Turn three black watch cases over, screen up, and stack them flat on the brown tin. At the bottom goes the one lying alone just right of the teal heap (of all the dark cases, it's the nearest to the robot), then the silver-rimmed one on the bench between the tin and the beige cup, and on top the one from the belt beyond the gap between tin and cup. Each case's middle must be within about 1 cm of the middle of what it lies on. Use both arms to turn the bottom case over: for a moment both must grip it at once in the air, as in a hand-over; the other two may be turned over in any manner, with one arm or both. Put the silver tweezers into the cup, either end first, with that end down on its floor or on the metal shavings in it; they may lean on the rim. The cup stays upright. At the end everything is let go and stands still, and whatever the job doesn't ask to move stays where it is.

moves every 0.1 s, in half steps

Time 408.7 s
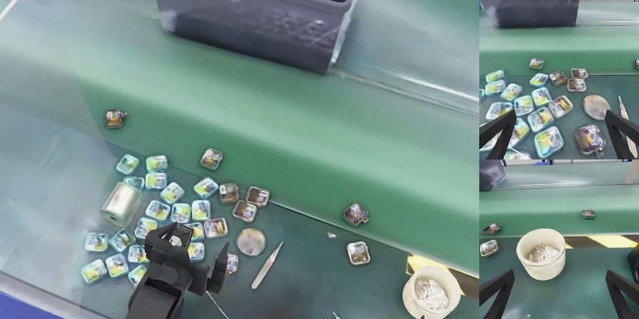C561 R588741305535538586592502461099e551737190 L484742348536539585592500461099e427737241

L502502499497506503461
R504500500 L504500498496514506460
R504498500 L506498500492534516474
L509498501487550527494
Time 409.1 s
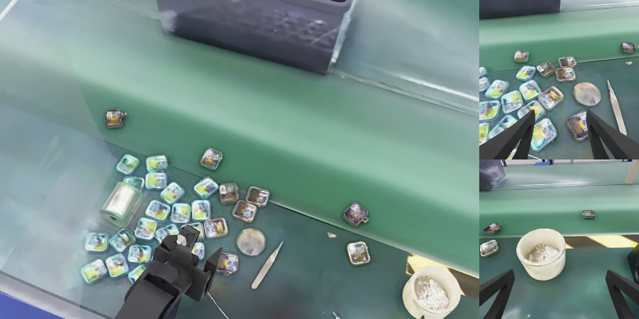C561 R588741305535538586592502461099e551737190 L486745345547549573584503445057e421735246

L510494509489556532500
L517500506485558532500
L522508500482560531500
L517508504483558533500
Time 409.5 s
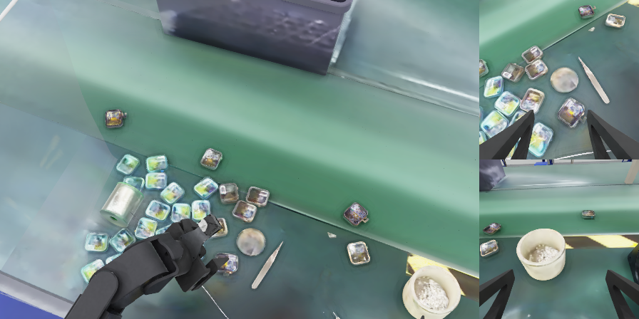C561 R588741305535538586592502461099e551737190 L491746343560569541550508413058e410727268

L515518505483558533500
L517524506482558531500
L509536507482548529500
L503540507485538526500
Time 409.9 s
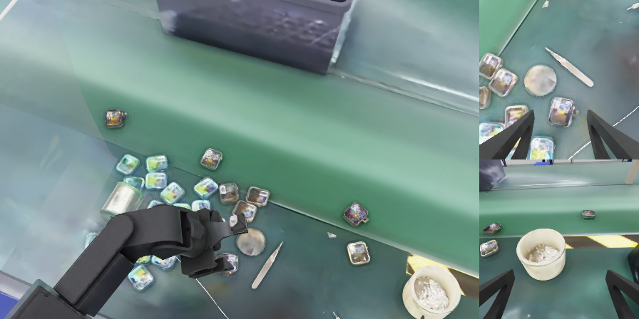C561 R588741305535538586592502461099e551737190 L496750341554584507509503400058e411718289

L496542506491520515500
L493536509496504506500
L491528504
L496522500
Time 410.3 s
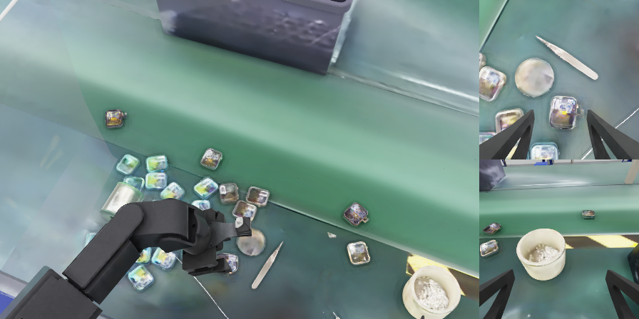C561 R588741305535538586592502461099e551737190 L495756342550586502504500400058e413715293

L497512499
L499506498
hold
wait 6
L499512498500504500500
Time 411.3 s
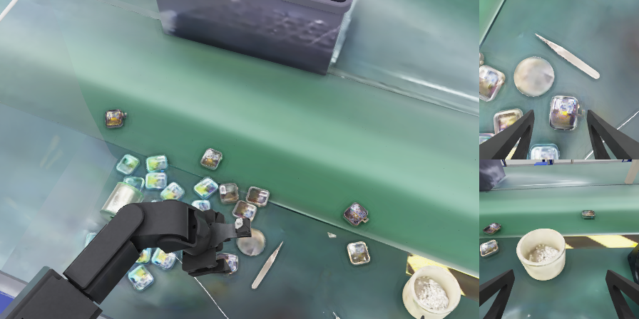C561 R588741305535538586592502461099e551737190 L495757342550586502503501400058e413715293

L500524494500508500500
L498530494
L498528496498502501500
L501522497
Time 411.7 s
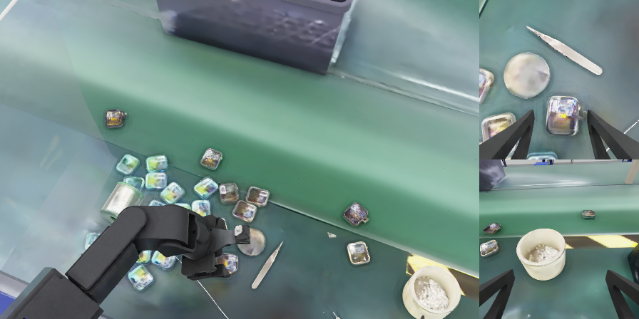C561 R588741305535538586592502461099e551737190 L495762342550587501500501400058e413715293

L503518497
L501512497
L503508497
L501506497
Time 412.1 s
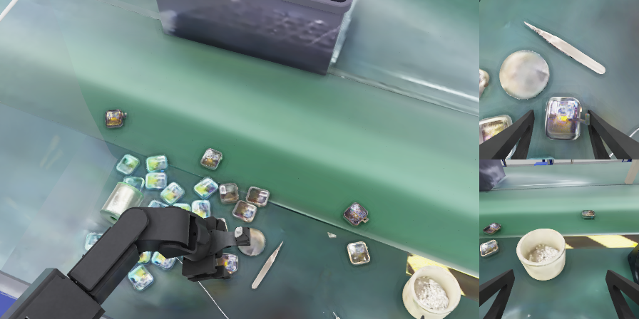C561 R588741305535538586592502461099e551737190 L495763342550587501500501400058e413716293

L501504497
L501502497
L501504497
L501504497
L501502497
L501504497
L503502497
L501502497
L501504497498500501467
L501504497498500501467
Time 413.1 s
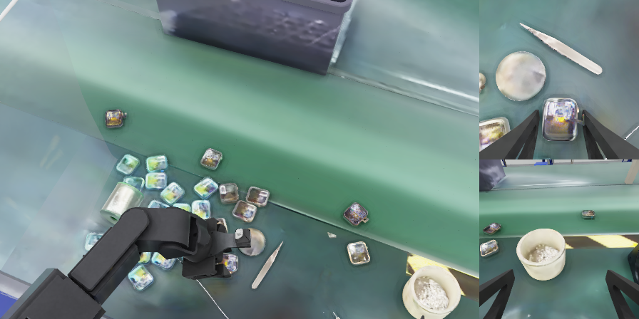C561 R588741305535538586592502461099e551737190 L495763341550587500498501400041e414716293

L500498500499498498479
L498498501499498498490
L496490502500498500491
L496484500500498500491
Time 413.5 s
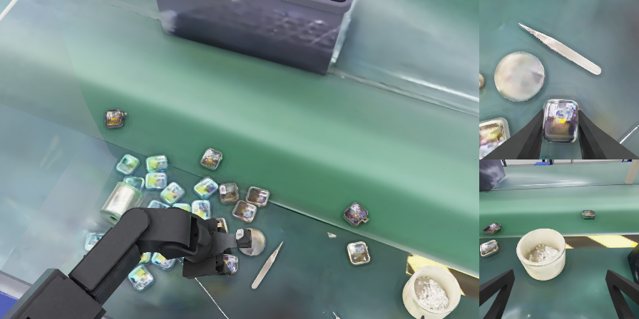C561 R588741305535538586592502461099e551737190 L495763341549587499498500400036e414716293

R498500501500498500480 L498468501
R496498502501498502480 L498456501501498497490
R481492512507490508490 L504444505490492496490
R465486521514480514500 L505438507480486493490
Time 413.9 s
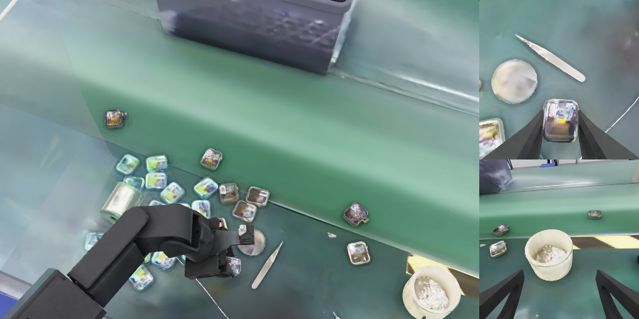C561 R585741307528536589594509466077e551737191 L497758338550586492502490401036e414716294

R449478534520472518500 L511442517463474489490
R438472543523466519500 L524436522448466484490
R427472549521464520500 L530444527440460486490e513476536
R420476552522462521500 L542446518432460482490e511478532
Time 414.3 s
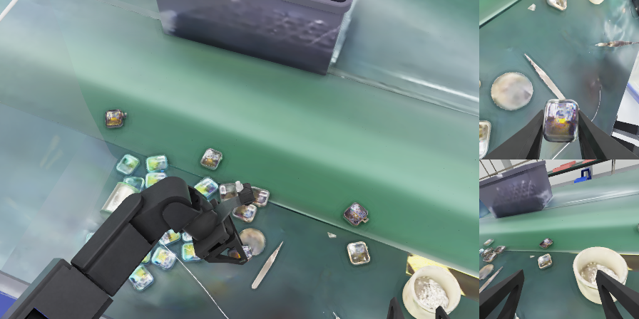C561 R570733316501521598596528493077e554737194 L503746339565571473522448417036e417715297

R418476553522462523500 L531452513435466488490
R418480553520462522500 L531450518434460486490
R418480553522462521500 L542442513432460482490e516500507
R416482554522462523500 L545440510433460480490e509498507
